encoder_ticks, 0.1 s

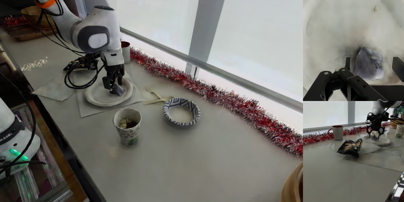R joints -12 6 13 -151 -4 157 70, 428 17 20, -1 0 -100, 90 43 0, 70. Camera 132 -534 494, 52 53 -68, 73 -68 3
1909,2116,2198,330,1997,3834,2849,70

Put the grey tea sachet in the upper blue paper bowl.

1909,2116,2197,330,1997,3834,2849,66
